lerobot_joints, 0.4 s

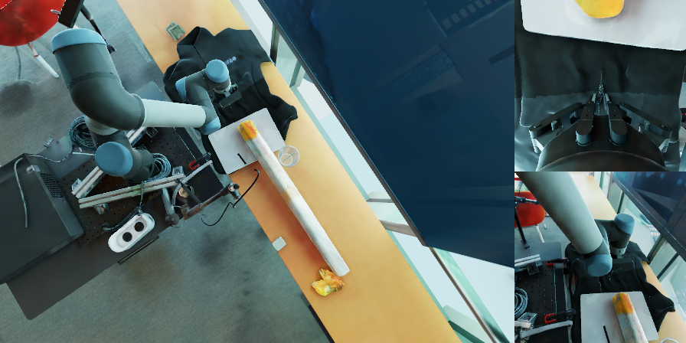R joints -189 -67 126 -149 -90 81, 480 63 49, 0 0 -100, -100 -1 0, 15. Camera 367 -390 1302, 5 8 -100, 85 -53 0
{"j1.pos": -188.6, "j2.pos": -67.0, "j3.pos": 126.3, "j4.pos": -149.4, "j5.pos": -90.0, "j6.pos": 81.0, "grip.pos": 18}

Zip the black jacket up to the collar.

{"j1.pos": -184.7, "j2.pos": -66.4, "j3.pos": 125.1, "j4.pos": -148.7, "j5.pos": -90.0, "j6.pos": 85.1, "grip.pos": 0}
